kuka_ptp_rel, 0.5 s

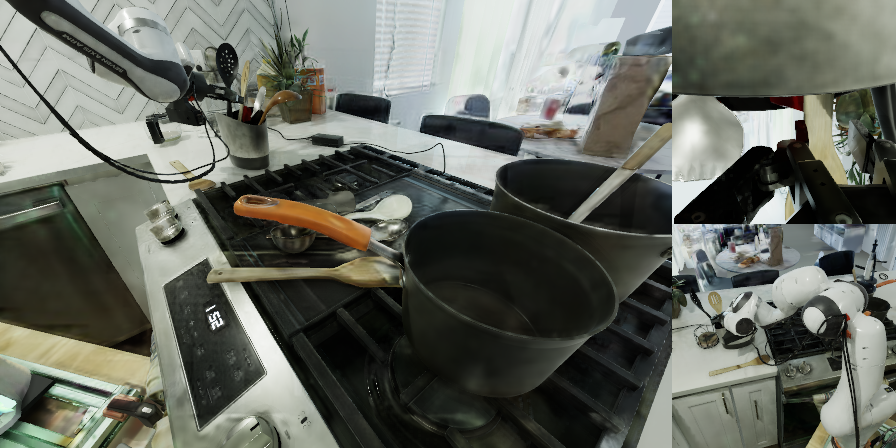R joints -33 13 26 -109 -126 162 127, 752 -109 179, 86 -35 -38, 37 93 -1, 35. Camera -50 -633 311, 80 22 -55, 24 -97 -3

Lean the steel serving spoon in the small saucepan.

PTP_REL {A1 -0.28, A2 -6.56, A3 -1.96, A4 -6.53, A5 34.83, A6 1.75, A7 -27.50}
GRIP(34.7)
